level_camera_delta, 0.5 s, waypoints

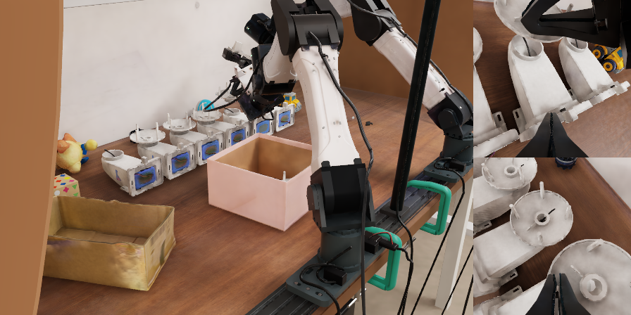R -7 358 1283, -68 71 -19, -31 -3 95, 4. L 47 382 1210, -13 51 85, 86 -37 35, 0. Camera 480, 0 40 92, 100 1 0

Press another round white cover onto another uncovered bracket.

R504530498495500495496 L501512505500500500500
